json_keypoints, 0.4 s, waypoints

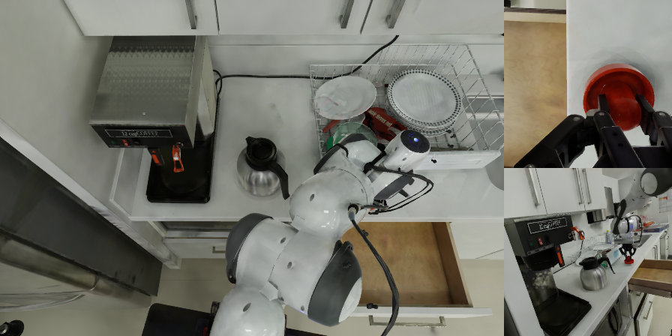R 609 -331 49, 1 1 -100, 98 17 1, 32. Camera 168 -31 1023, 45 8 -89, 15 -99 -1
{"arm": {"points": [607.8, -331.6, 169.2, 583.1, -335.3, 49.0, 634.7, -326.3, 49.5]}}

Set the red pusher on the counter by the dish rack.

{"arm": {"points": [613.5, -336.6, 155.7, 603.3, -337.8, 35.7, 623.1, -334.9, 35.7]}}
